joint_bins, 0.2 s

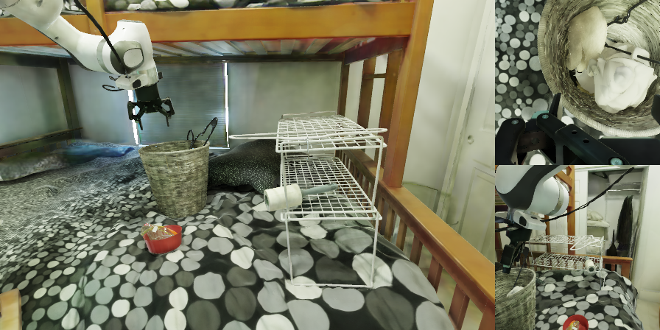R joints 57 20 -22 -97 16 134 141, 570 460 341, 21 26 -94, 91 -41 9, 89. Camera 218 -503 505, 60 74 -30, 78 -63 0

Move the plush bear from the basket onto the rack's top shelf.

126 134 130 133 136 130 132 255
